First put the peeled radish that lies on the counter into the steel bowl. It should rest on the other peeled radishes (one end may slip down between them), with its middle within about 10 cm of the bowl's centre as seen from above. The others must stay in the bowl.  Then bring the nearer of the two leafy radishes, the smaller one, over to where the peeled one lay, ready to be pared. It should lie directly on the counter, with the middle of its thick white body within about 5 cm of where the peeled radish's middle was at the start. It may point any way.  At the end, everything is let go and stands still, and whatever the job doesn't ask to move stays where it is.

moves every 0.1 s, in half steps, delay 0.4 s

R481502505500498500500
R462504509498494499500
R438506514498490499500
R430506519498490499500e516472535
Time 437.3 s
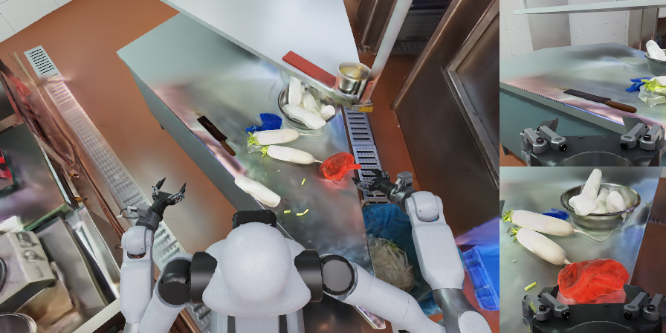C560 R606762394466559573591501542090e630717249 L417762387523530592597500475090e406767232

R438506514498490499500e515468533
R439506512498490496500
R432508515499490497500
R425506516498488499500
R427510512497490498500
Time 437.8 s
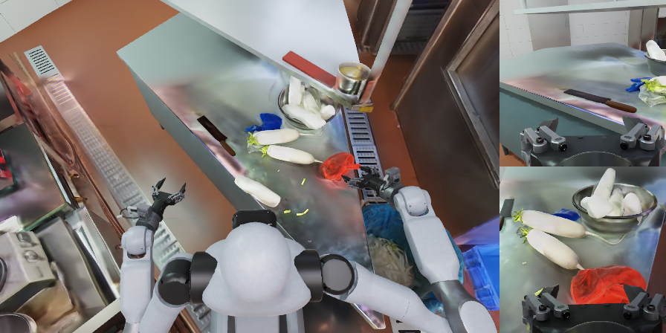C560 R593763397462560570588500548090e633715255 L417762387523530592597500475090e406767232

R426510511497490498500
R423512507498488499500e512482549
R427512505497488498500e509482550
R425514501497488498500
R426512502498488496500
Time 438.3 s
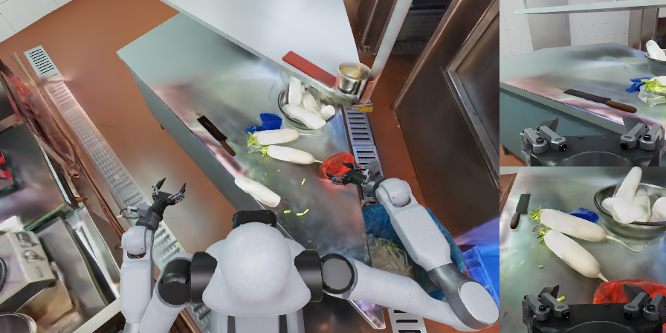C560 R576765402458562566584499554090e636712266 L417762387523530592597500475090e406767232

R427516498498490496500
R425518492497490498500
R426520488495488497500
R427520489495488497500
R428522487495488497500
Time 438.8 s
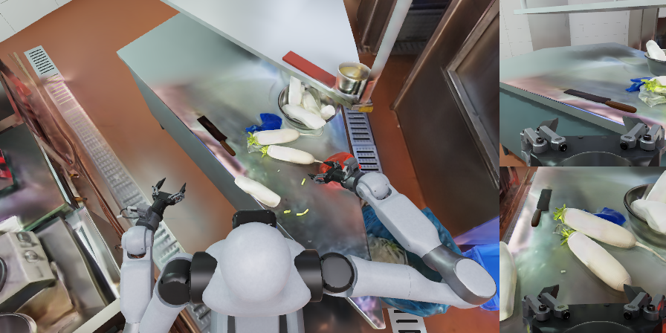C560 R558768403454564561579498562090e638709279 L417762387523530592597500475090e406767232

R430524484495490497500
R430522481495490497500
R430524476495488497500
R432524477495488497500
R434526474495490497500
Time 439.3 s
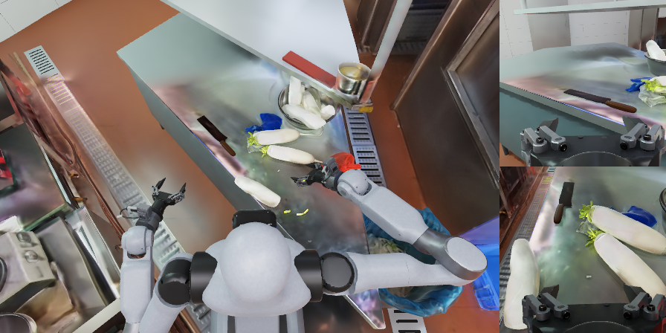C560 R540773401450568555573498568090e638709294 L417762387523530592597500475090e406767232

R433526471496490495500
R431526470493490496500
R439522473495490497500e479484562
R452518478498492496500e480478553
R464516483498494496500
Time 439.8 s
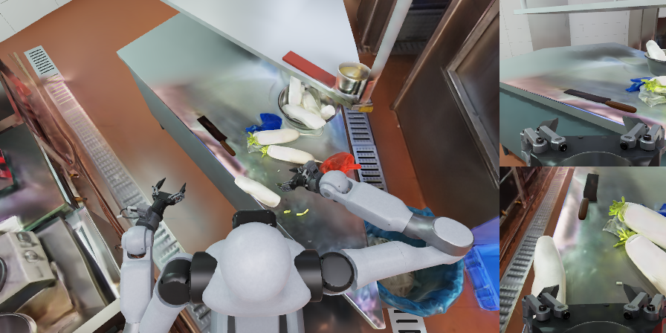C560 R523779396448571548567498575090e635708308 L417762387523530592597500475090e406767232

R467512485497494498500
R476508490
R482508491
R484508492498498499500e487476522
R483506490e486470524
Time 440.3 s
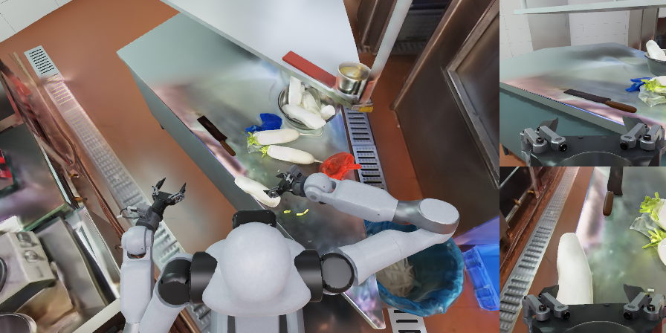C560 R511783391447574542562499579090e631706321 L417762387523530592597500475090e406767232

R489506496499496497500
R489506496
R488506497
R492504498
R497502498e493480508
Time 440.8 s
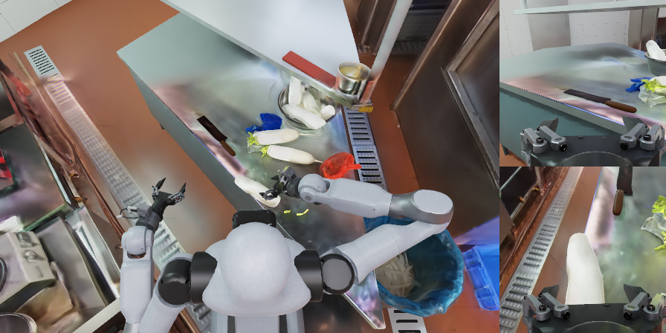C560 R507785389447575540560499580090e628703326 L417762387523530592597500475090e406767232

Re494480506
hold
hold
hold
hold
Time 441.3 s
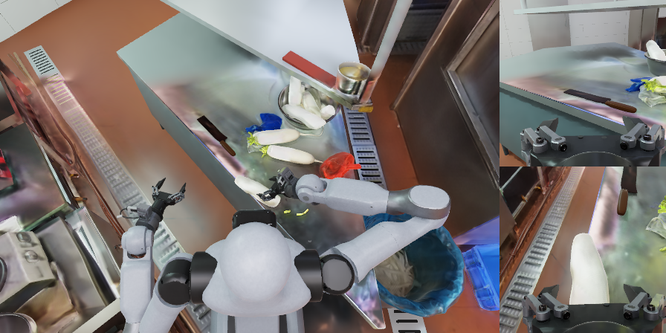C560 R505785389448575540560499580090e626701329 L417762387523530592597500475090e406767232

hold
R493516503
R490530505
R489548510
R487552513498500499500e474502538
R492538509e481494528
R495530509
R494528510
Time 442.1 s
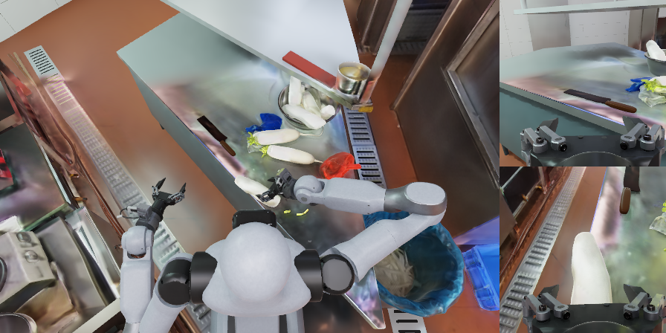C560 R503790390447575540559499580090e624701333 L417762387523530592597500475090e406767232

R496530507
R496526507
R497516505
R500514504
R499514506
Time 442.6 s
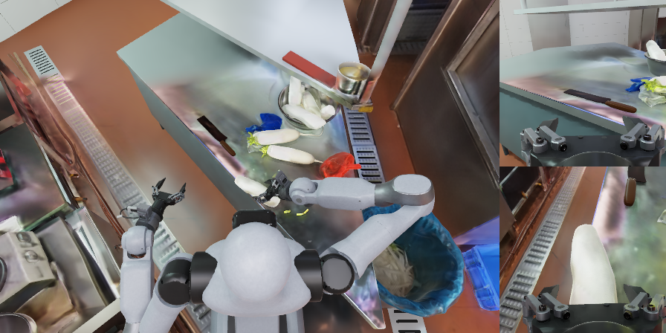C560 R500798391447575539559500581090e619702339 L417762387523530592597500475090e406767232

R499516506500498500500
R499516506
R499516506
R499512502
R502506504500502500460
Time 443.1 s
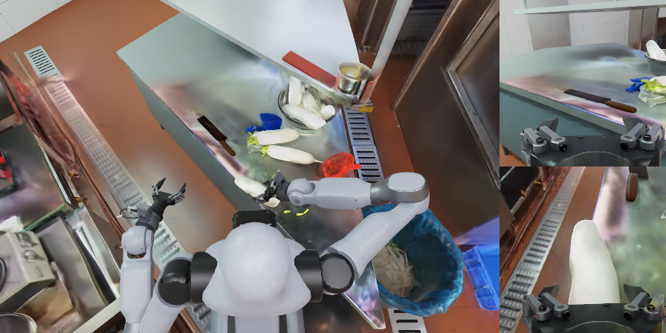C560 R499802392447575538558500581090e618704342 L417762387523530592597500475090e406767232

R502502504500502500460
R503502502500500500460
R502502501500500500460
R502500501500500500460
R502500501500500500460
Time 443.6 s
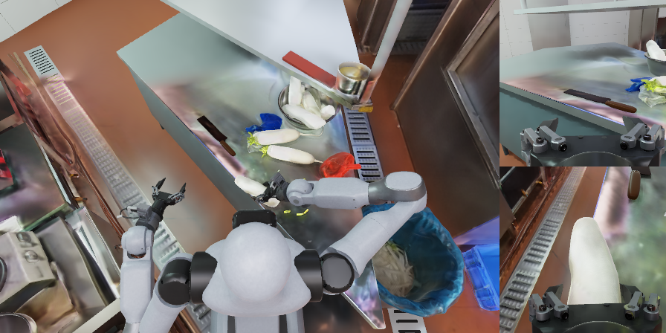C560 R499804393447575539559500581065e617705343 L417762387523530592597500475090e406767232

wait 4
R504482505500504500490
R507462511501508498490
R508426526504514500490
R506396536505518503490
R517390550507526504490
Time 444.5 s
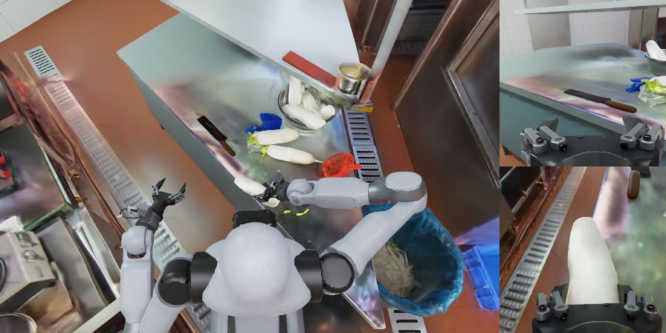C560 R500804393447576538560501580066e617704342 L417762387523530592597500475090e406767232

R520394559510532503490
R527414560508536502490
R526426562508536502490
R524442561508534502490e481474516
R524450564509534501490e478476522
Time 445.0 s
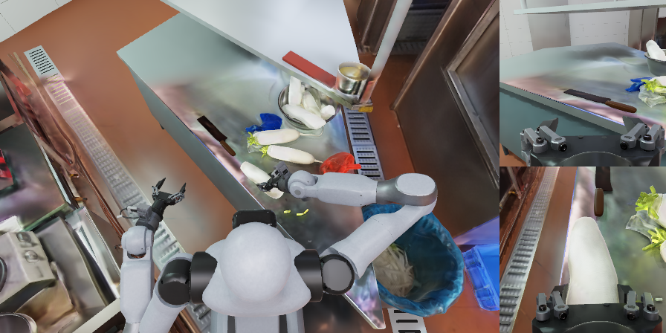C560 R506784403458576550576499565066e619698339 L417762387523530592597500475090e406767232

R516468543507522500490
R515472542506522501490
R525470555505532503490
R530464567508538502490
R530466567508538502490
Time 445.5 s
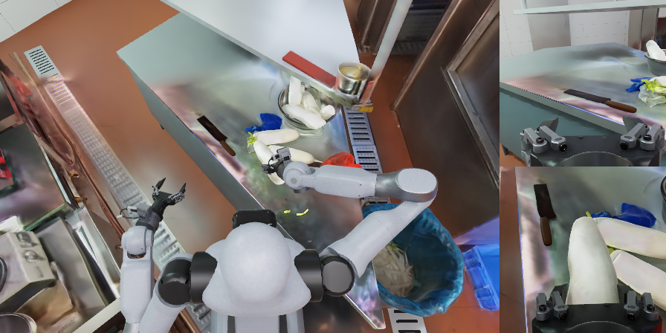C560 R514773416475573564592497540066e616693341 L417762387523530592597500475090e406767232

R529470564506536501490
R532470566506538501490
R531468565506538501490
R531468565506538501490
R531468568508538502490
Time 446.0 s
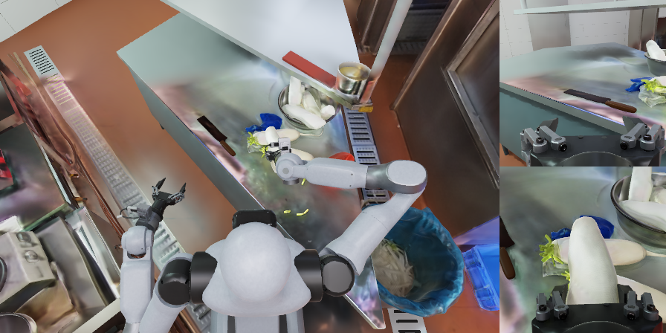C560 R524768430497571571600496508066e609692348 L417762387523530592597500475090e406767232

R530472563508536502490
R516480540504522500490e464476518
R511480532504518500490e464472513
R516476535504520500490
R518478536504518500490
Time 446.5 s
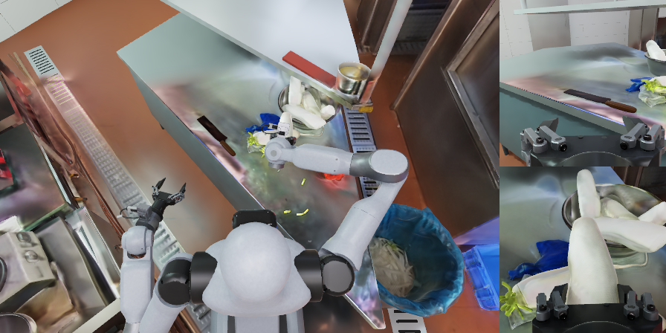C560 R533763445522568570596497473066e598690356 L417762387523530592597500475090e406767232

R512482531504516500490
R503486518503510502490e480482506
R501488514503506502490e482480503
R507484516503506499490
R506486518503508499490
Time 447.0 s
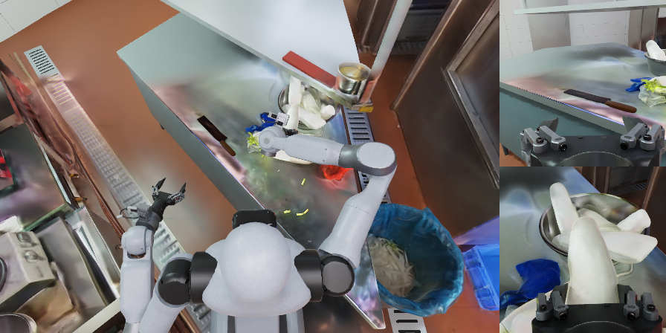C560 R538760452533566567591497458066e591687360 L417762387523530592597500475090e406767232

R504486516504508500490
R504488516503508502490
R505490515502508501490
R501490510
R495490504
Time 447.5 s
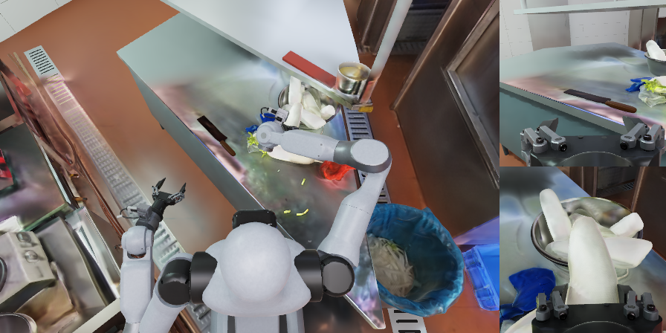C560 R539759455537566566588498452066e587685361 L417762387523530592597500475090e406767232

R493492503e494490499
R493492503
R495488504
R498488503
R498490503
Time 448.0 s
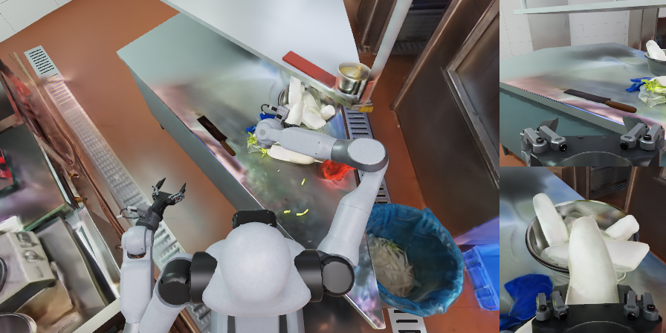C560 R540759456539566564586499449066e585685362 L417762387523530592597500475090e406767232

R498494503
hold
hold
hold
hold
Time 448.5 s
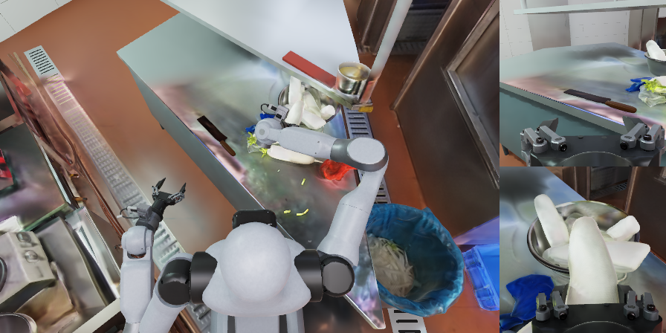C560 R540758456539566565586499449066e585684362 L417762387523530592597500475090e406767232

hold
R512502519
R524504538
R538508553
R544510559
R541508555
R539508556
R538508560
R544508562e497534510
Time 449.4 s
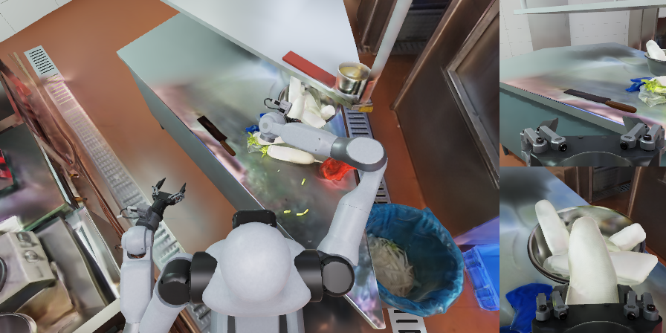C560 R545758467538565565586500450066e584686363 L417762387523530592597500475090e406767232

R530506535e503530507
R526510534
R530508551
R540508557
R530506535
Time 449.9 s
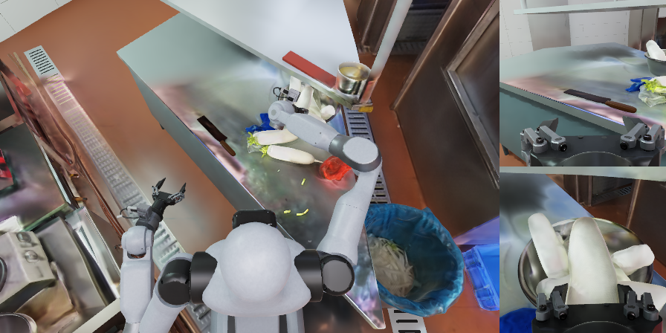C560 R554759480539565565586499449066e583691365 L417762387523530592597500475090e406767232

R522512525
R517516526
R519516526e493524508
R520514521e497522505
R512512514
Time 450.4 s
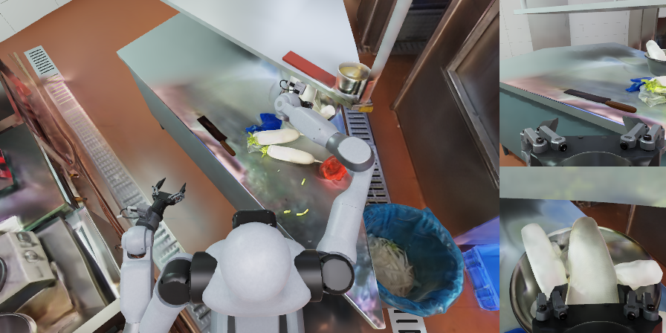C560 R559761491538565565586500449066e579695367 L417762387523530592597500475090e406767232

R508512510
R506512509
R508516507
R508516507
R508516507
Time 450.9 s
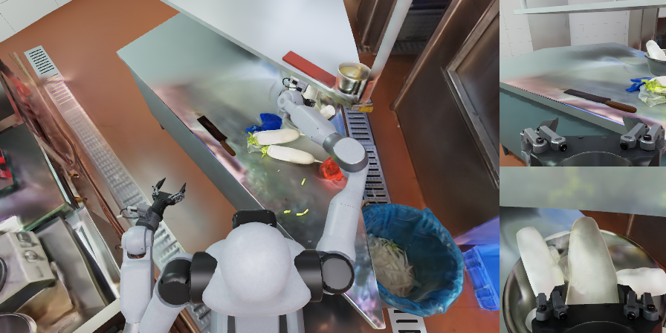C560 R563763496539565565586500449066e577699368 L417762387523530592597500475090e406767232

R505510503
R503506499
R503504499
R503504499
R503504499
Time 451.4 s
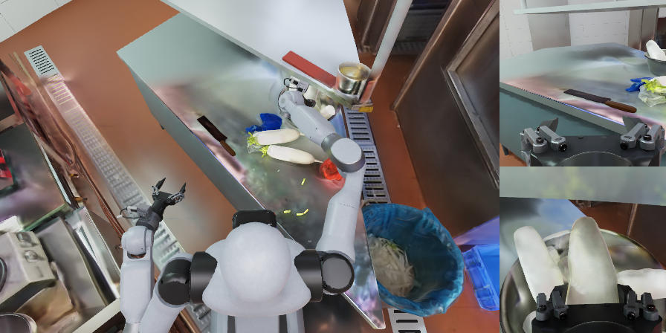C560 R564766498539565565586500449066e576701369 L417762387523530592597500475090e406767232

hold
hold
hold
hold
R500500500500498500525
R500500500500498500525
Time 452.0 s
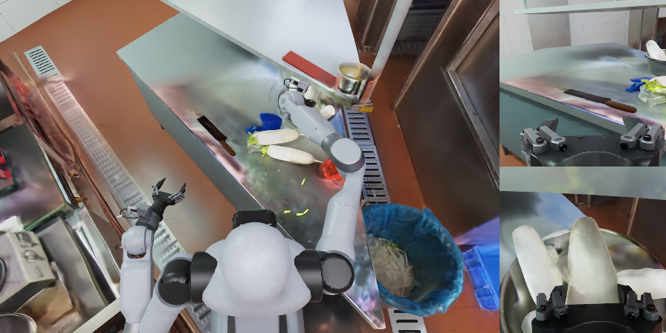C560 R564766498539565565586499449066e575701369 L417762387523530592597500475090e406767232

R501502498500500500521
R497506498499500502506
R497506498
R497506498
R499506497
R499504497
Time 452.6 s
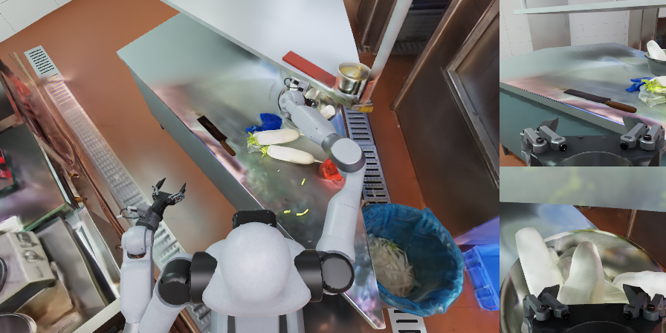C560 R564766498539565565586500449089e576701369 L417762387523530592597500475090e406767232

R499504497
R498504499
R498504499
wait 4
R492490486
R484478472
R467460450498494499500
R458444437497488498500
R456448438495478497500
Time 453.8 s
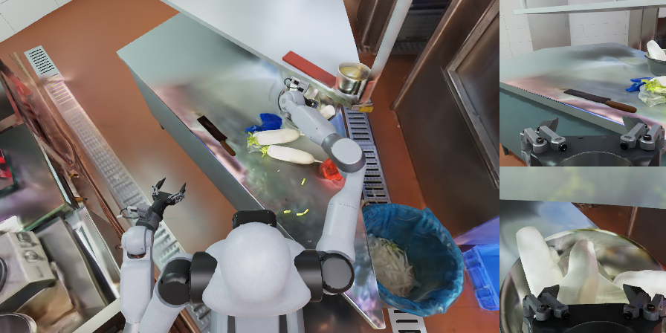C560 R564765497539565565586500449089e578699368 L417762387523530592597500475090e406767232

R456454445493468496500
R476472467495478497500
R479476473495478497500
R476482467491470495500
R481480465490466494500
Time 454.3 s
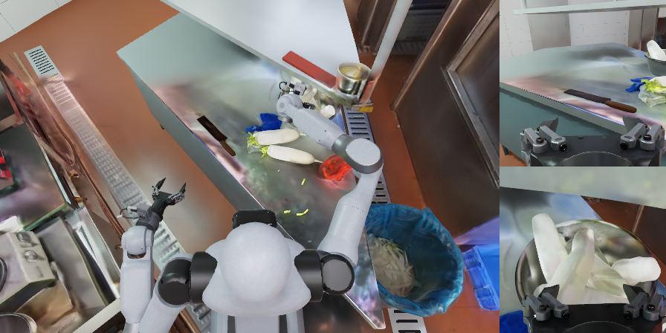C560 R555758482531569565593495462089e587692363 L417762387523530592597500475090e406767232

R481486465490466494500
R486492468490466494500
R488496469490466494500
R494498471490468494500
R493502473490468494500e514464476
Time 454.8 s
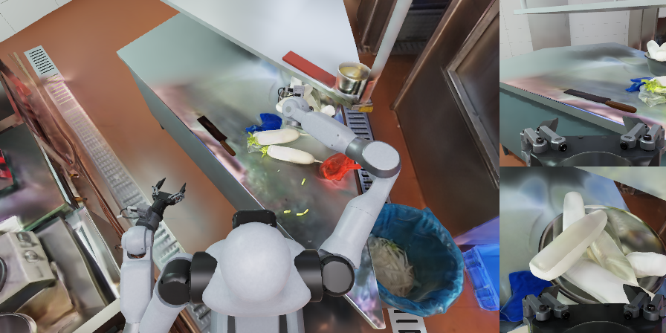C560 R548757472516575564599488489089e596687357 L417762387523530592597500475090e406767232

R497504475491466495500e495428474
R503504476491466492500
R510508476489468491500
R511510478489468491500
R516508482492468490500
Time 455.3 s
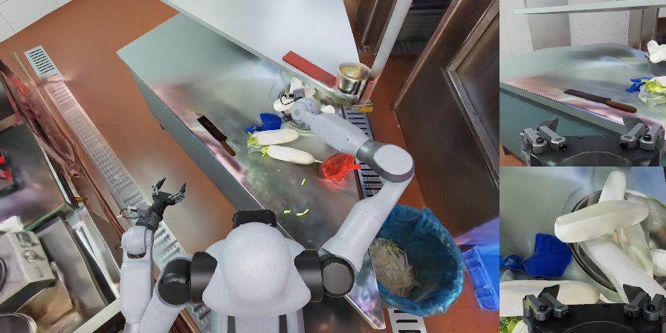C560 R543761463498583556596486524089e599681352 L417762387523530592597500475090e406767232

R511510481492468490500
R510514480491468492500e472474500
R507514481490466494500e467478504
R510514483491466492500
R509516485491468492500
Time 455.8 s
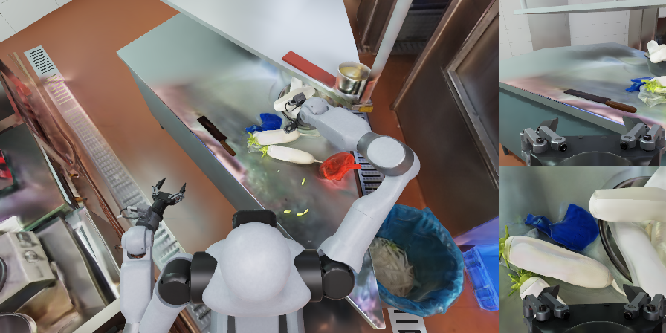C560 R543767455488589543583485554089e592665349 L417762387523530592597500475090e406767232

R506518483490468494500e457488514
R506520483490466494500e447488517
R514518485489466491500
R513518487490470494500
R508510495496480495500
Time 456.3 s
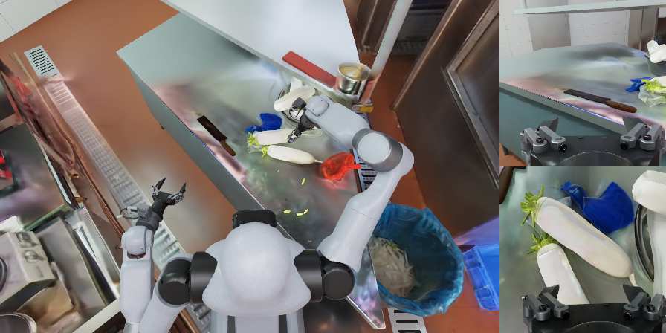C560 R542774447480594526561491579089e585663351 L417762387523530592597500475090e406767232

R507506497498484496500
R503504495497482498500
R505506496497484498500
R504504498498486496500
R504498500499492497500
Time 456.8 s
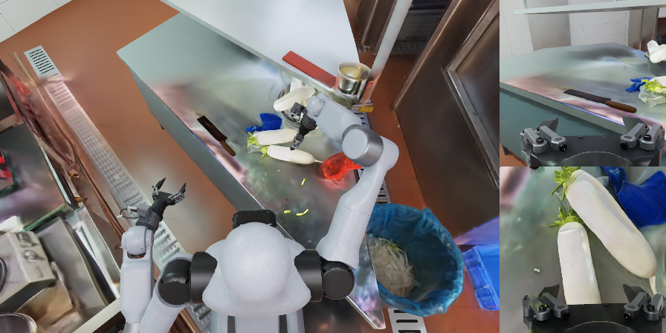C560 R543780442480597513540496592089e578664355 L417762387523530592597500475090e406767232

R504498500499492497500
R505502499498488496500
R504504498498486496500
R503498502501492498500
R503492507
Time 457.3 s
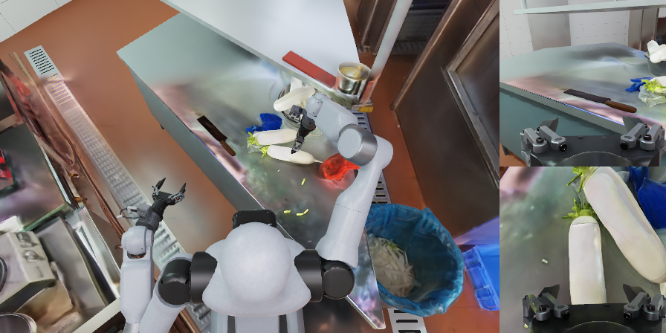C560 R543782439480598507531499595089e576666357 L417762387523530592597500475090e406767232

R503492507
R504492505
R501492505
R501492505
R502494504
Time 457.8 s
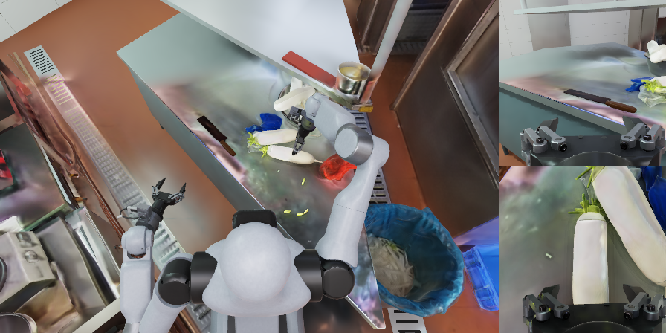C560 R543784438481598504525501597089e574667358 L417762387523530592597500475090e406767232

R502494504
R502496501
hold
hold
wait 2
R497518501
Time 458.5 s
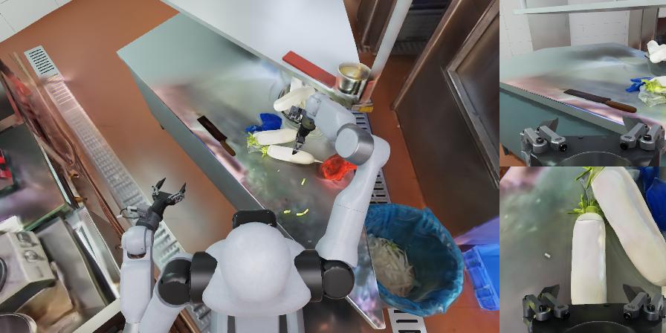C560 R544783439481598505525500597089e574667358 L417762387523530592597500475090e406767232

R496534500
R492552498
R489554498
R491538499e512532512
R493530500e514530511
R492530505
R495532501
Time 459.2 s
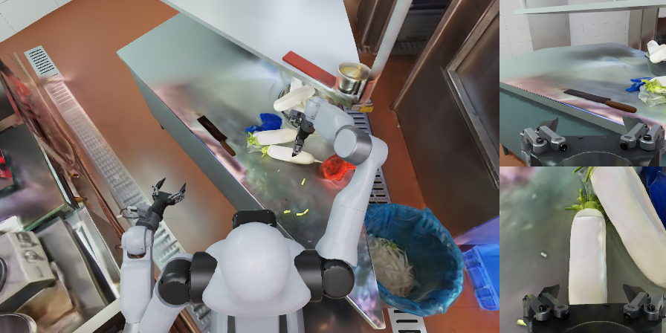C560 R543791439482598505525500597089e575670360 L417762387523530592597500475090e406767232

R496526502
R495514501
R495512501
R495512501
R495516501e510518503
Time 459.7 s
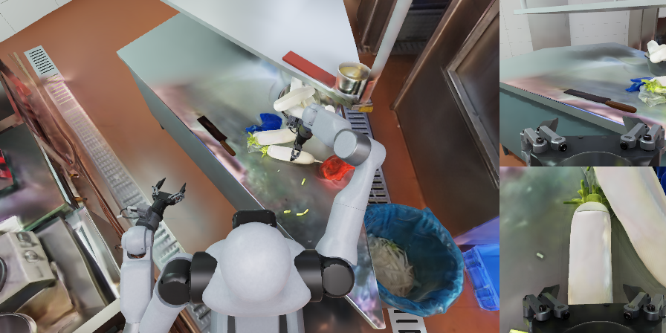C560 R543799439482598505525500597089e576676362 L417762387523530592597500475090e406767232

R495514501e511520504
R495514501
R496510502
R499506502499502502460
R499500502499502502460
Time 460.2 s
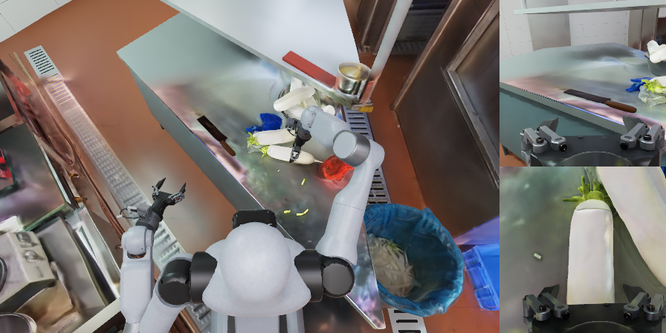C560 R542802439481598505524500597089e577678363 L417762387523530592597500475090e406767232

R499500502500500500460
R499500502500500500460
R499500502500500500460
R499500502500500500460
hold
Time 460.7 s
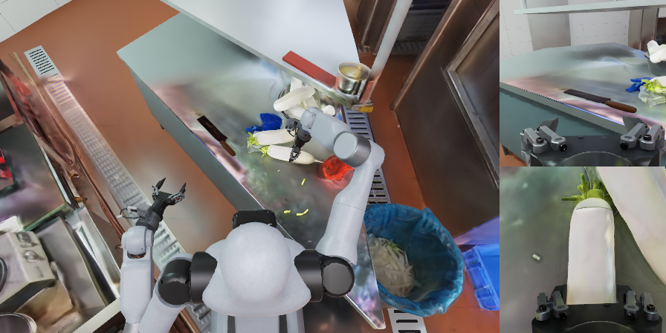C560 R542803439481598504525500597064e577680363 L417762387523530592597500475090e406767232

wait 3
R482492491500496500490
R465484481500494500490
R443474470499490502490
R435466468501488503490
R438466472502488501490
R441468467500494500490
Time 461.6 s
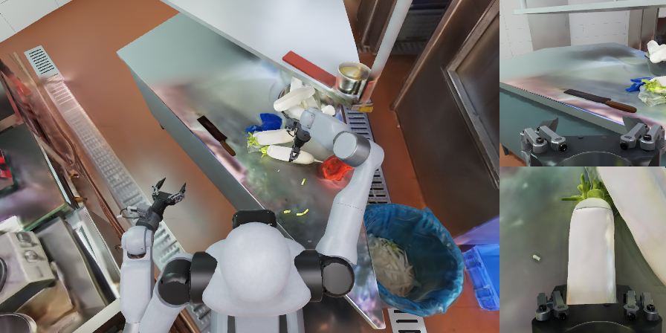C560 R539803437482598504523500597064e576678363 L417762387523530592597500475090e406767232

R440470459e503476488
R440470457e507476485
R458480470
R462484466501512503490
R461484453502526501490
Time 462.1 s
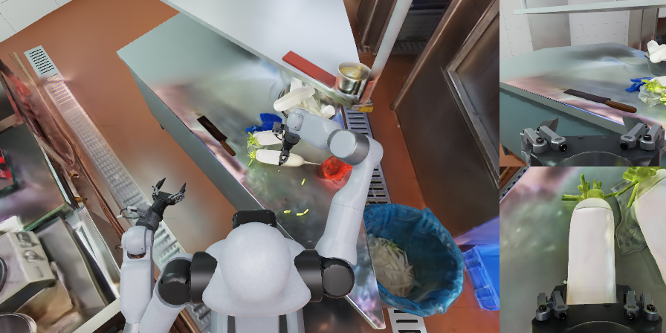C560 R525797429482598503517500598064e574672361 L417762387523530592597500475090e406767232

R456482445499520502490e489460479
R462486447499524502490e482458480
R473492448500534500490
R477496442498536499490
R472498441499534502490e477462479
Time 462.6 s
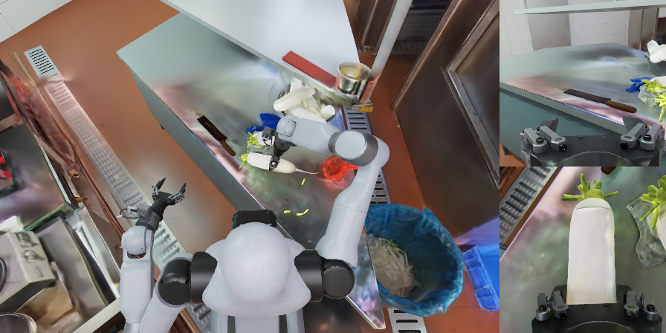C560 R514793418481598505530501595064e575667358 L417762387523530592597500475090e406767232

R471500443501534503490e461456479
R481508446501534498490
R491506464499520497490
R489512475500512500490
R487518483502514501490
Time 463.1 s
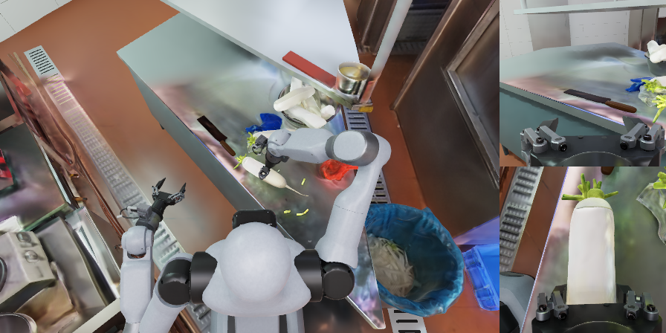C560 R507793406483598512561501579064e571660354 L417762387523530592597500475090e406767232

R488522474499512502490
R488518477499510502490
R491510488500506500490
R494510491e517518510
R495510497e526524511
